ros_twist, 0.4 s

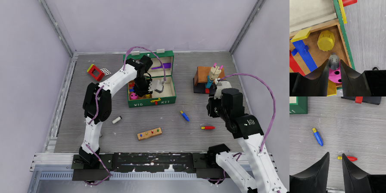R 208 -273 215, 76 7 -64, 10 -100 0, 22. L 350 54 98, -6 -28 -96, -98 19 0, 18. Camera -159 17 955, 50 2 -87, 0 -100 -2

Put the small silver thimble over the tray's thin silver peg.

right_twist: {linear: {x: 0.000, y: 0.000, z: 0.000}, angular: {x: 0.00, y: 0.00, z: 0.00}}
right_gripper: {position: 0.021}
left_twist: {linear: {x: 0.000, y: 0.001, z: -0.021}, angular: {x: 0.00, y: 0.00, z: 0.00}}
left_gripper: {position: 0.000}
